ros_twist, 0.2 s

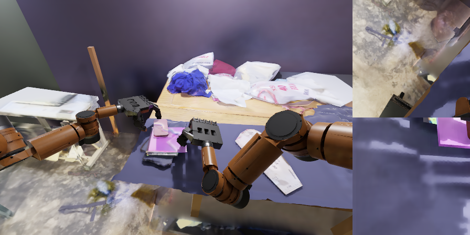R 640 -61 49, 15 41 -90, -77 62 16, 61, tips -97 -73 150, -111 -133 151, -89 -154 147, -37 -90 43, -19 -109 35. L 766 160 52, -14 -10 -99, 95 -28 -11, 101, tips -95 63 158, -138 166 149, -117 189 142, -37 90 43, -18 109 35. Base. Camera 92 0 601, 80 0 -60, -1 -100 0

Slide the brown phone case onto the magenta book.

right_twist: {linear: {x: 0.000, y: 0.000, z: 0.000}, angular: {x: 0.00, y: 0.00, z: 0.00}}
right_gripper: {position: 0.060}
right_thumb: {thumb_x: 0.000, thumb_y: 0.000, thumb_z: 0.000}
right_index: {index_x: 0.000, index_y: 0.000, index_z: 0.000}
right_middle: {middle_x: 0.000, middle_y: 0.000, middle_z: 0.000}
right_ring: {ring_x: 0.000, ring_y: 0.000, ring_z: 0.000}
right_little: {little_x: 0.000, little_y: 0.000, little_z: 0.000}
left_twist: {linear: {x: -0.036, y: -0.003, z: 0.000}, angular: {x: 0.00, y: 0.00, z: 0.00}}
left_gripper: {position: 0.100}
left_thumb: {thumb_x: 0.000, thumb_y: 0.000, thumb_z: 0.000}
left_index: {index_x: 0.000, index_y: 0.000, index_z: 0.000}
left_middle: {middle_x: 0.000, middle_y: 0.000, middle_z: 0.000}
left_ring: {ring_x: 0.000, ring_y: 0.000, ring_z: 0.000}
left_little: {little_x: 0.000, little_y: 0.000, little_z: 0.000}
cmd_vel: {linear: {x: 0.000, y: 0.000}, angular: {z: 0.00}}
